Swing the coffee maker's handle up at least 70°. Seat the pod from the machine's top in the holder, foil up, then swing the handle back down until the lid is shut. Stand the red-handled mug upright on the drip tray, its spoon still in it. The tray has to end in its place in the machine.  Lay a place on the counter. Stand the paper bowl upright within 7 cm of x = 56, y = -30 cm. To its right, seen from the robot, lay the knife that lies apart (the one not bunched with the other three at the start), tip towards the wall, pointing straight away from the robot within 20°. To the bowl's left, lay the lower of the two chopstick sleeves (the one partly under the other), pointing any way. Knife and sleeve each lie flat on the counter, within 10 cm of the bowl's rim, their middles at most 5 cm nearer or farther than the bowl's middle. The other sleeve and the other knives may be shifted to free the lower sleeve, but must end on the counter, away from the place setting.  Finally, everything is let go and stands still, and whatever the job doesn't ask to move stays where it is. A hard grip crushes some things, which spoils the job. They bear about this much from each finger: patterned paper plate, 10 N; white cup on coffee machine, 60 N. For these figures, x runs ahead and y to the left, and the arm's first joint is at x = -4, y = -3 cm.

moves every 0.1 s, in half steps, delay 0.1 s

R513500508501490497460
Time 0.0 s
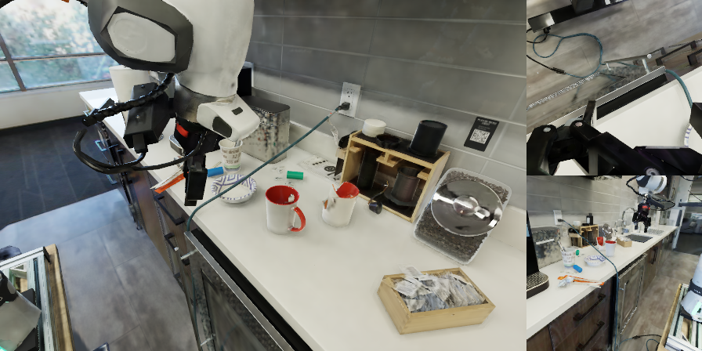C532 R464578353471594516477477595088e370485320

R527500516503478497460
R553500533504456492460
R579500547505440490461
R600500559506424487470
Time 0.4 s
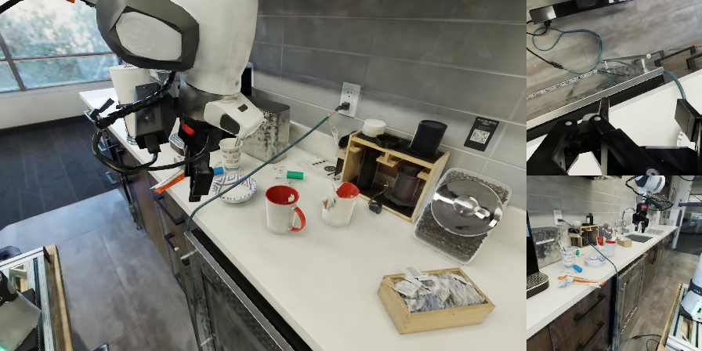C532 R467577355471595514466476591060e372485321

R614502565506416485480
R621504567506410485490
R623502566506408485500
R627504565504406486500
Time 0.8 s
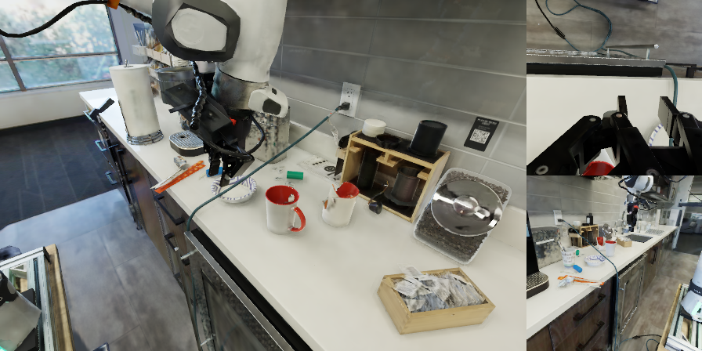C532 R480578364474596508431476569035e383488330

R629504565503404484500
R632512568503404484500
R636520573506404485500
R642532577506406485500
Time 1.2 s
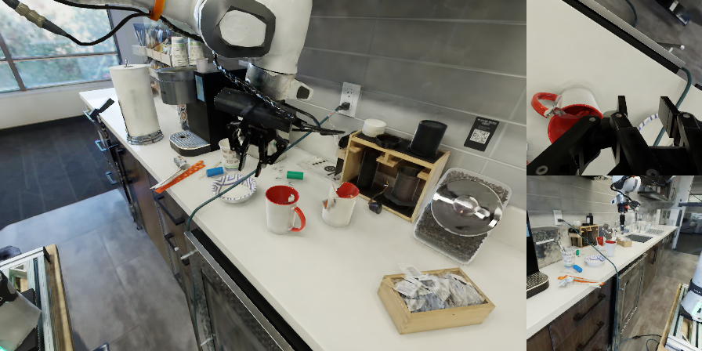C532 R496579375480598501406481529036e396494339

R648544577506408485500
R638546568506418485500
R630546560504426488500
R603532544503444491500
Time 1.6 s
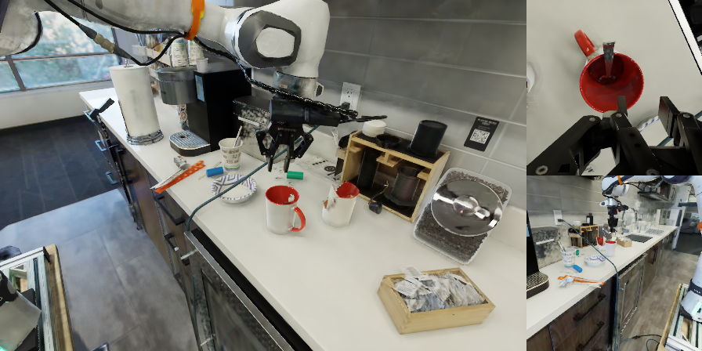C532 R514586386487599497402487486036e408504347

R583520534503458491500
R557506519502474493500
R537496509503484495500
R524490503501490497500
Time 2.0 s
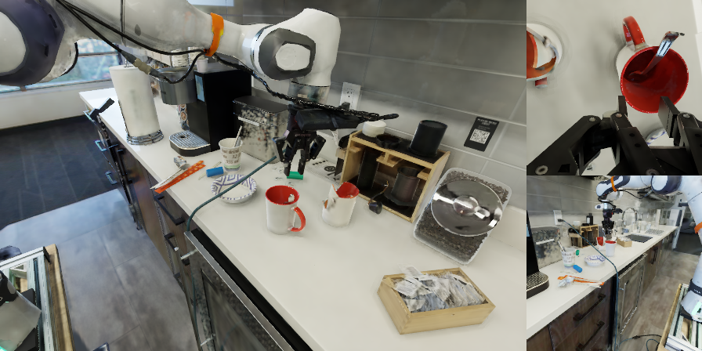C532 R523590392491600496406490467036e416512351

R516490499501492497500
R512490498
R510494499
R508496499
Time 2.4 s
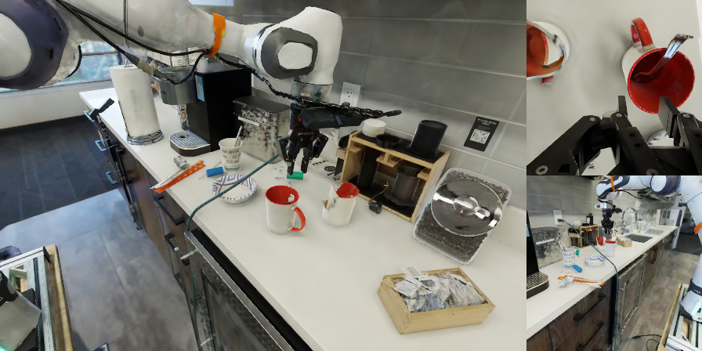C532 R525590392493600497407492464036e417513351

R504498499
hold
hold
hold
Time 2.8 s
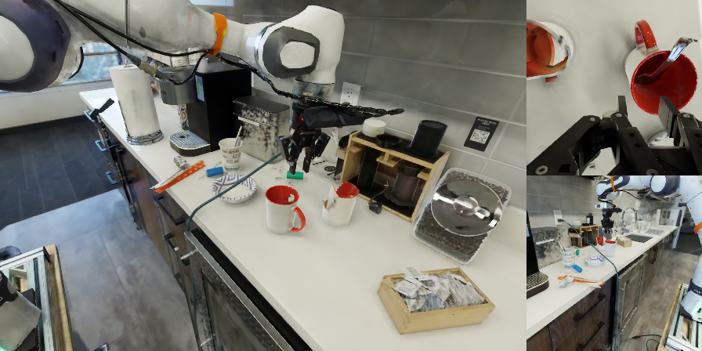C532 R526589392493600497407492463036e418514351

hold
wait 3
R501522497500504500500
R501542497
R501570496500508500500
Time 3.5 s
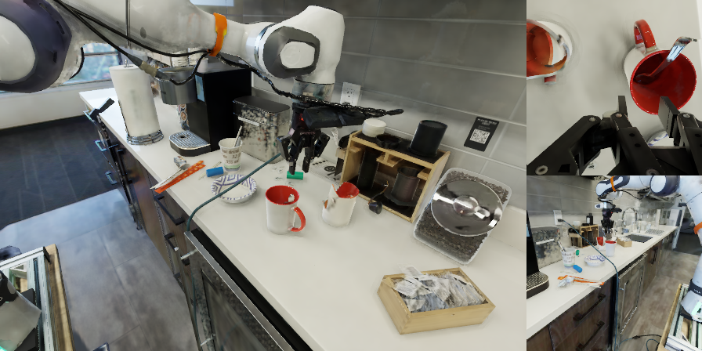C532 R526590392492600496407492463036e418514351

R503592497502510499500
R501598497501508497500
R497592499501508497500
R494574502503508497500
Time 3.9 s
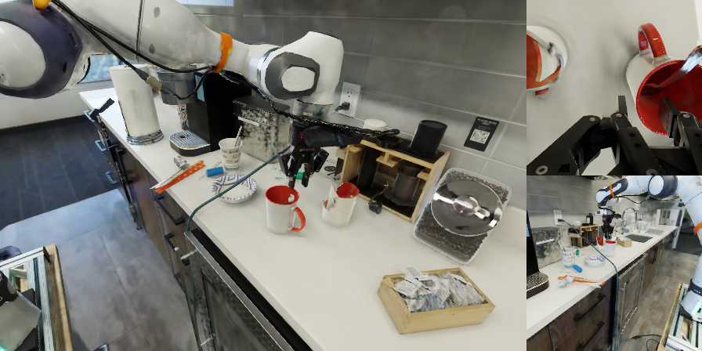C532 R526602391491600495407490464036e420516352

R492556503503508497500
R493532504503508497500
R494514506503508497500
R496504506503506497464
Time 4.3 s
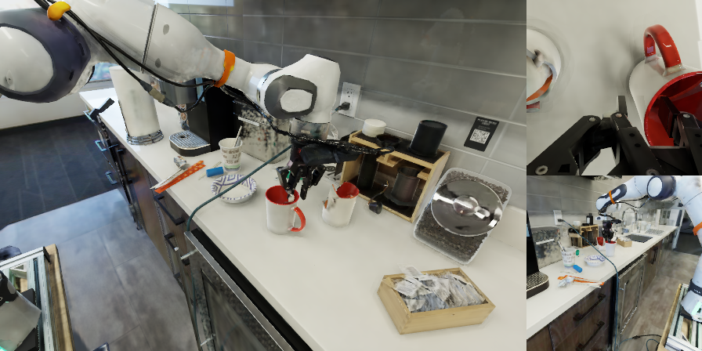C532 R526610390491599495407490464036e420518352

R496502508505506496464
R497502505503506497467
R496502506503506497477
R493500504504506499486
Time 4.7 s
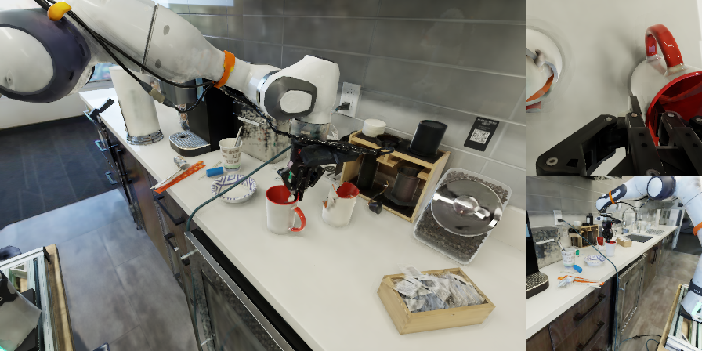C532 R526610390492600495407491465010e420517352

R493500504504504499493
R493500504504504499493
R493500504502502499493
R493500504
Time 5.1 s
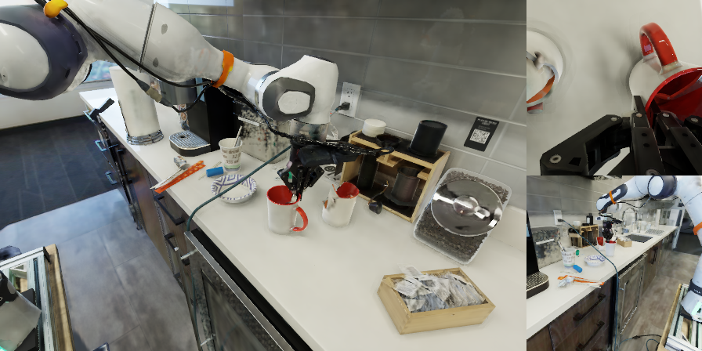C532 R526610390493600496406492466006e420516352

R495502504
R495502504
hold
hold
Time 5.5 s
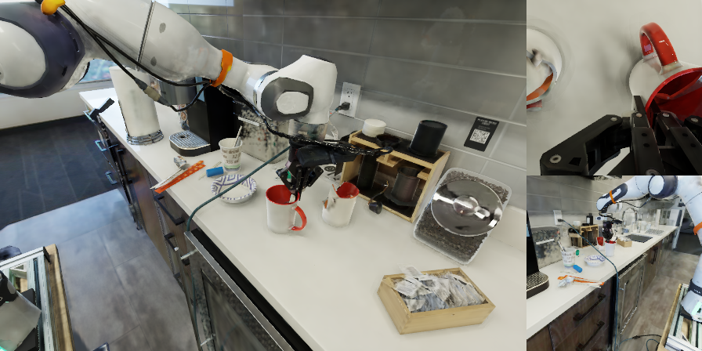C532 R526610391493600497406492467006e419516352

hold
R499478498
R499454498
R487424504501504502493
R475394508498508501493
